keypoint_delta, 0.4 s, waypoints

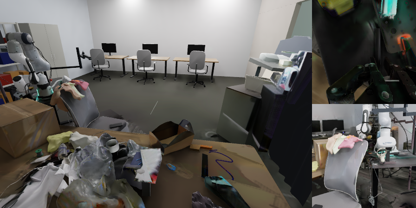R -1352 715 1587, -14 94 32, 92 0 38, 20. Camera 867, 0 41 91, 100 0 0

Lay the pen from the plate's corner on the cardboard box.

R501510500497500497505501500
